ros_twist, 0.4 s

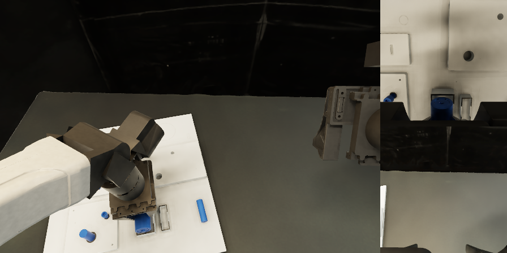R 336 -250 218, 73 -1 -68, -1 -100 0, 73. L 257 106 54, 16 4 -99, 23 -97 0, 29. Camera 131 -18 539, 59 5 -80, 3 -100 -3

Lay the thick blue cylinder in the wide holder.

right_twist: {linear: {x: 0.000, y: 0.000, z: 0.000}, angular: {x: 0.00, y: 0.00, z: 0.00}}
right_gripper: {position: 0.073}
left_twist: {linear: {x: 0.000, y: -0.001, z: -0.001}, angular: {x: 0.00, y: 0.00, z: -0.01}}
left_gripper: {position: 0.018}
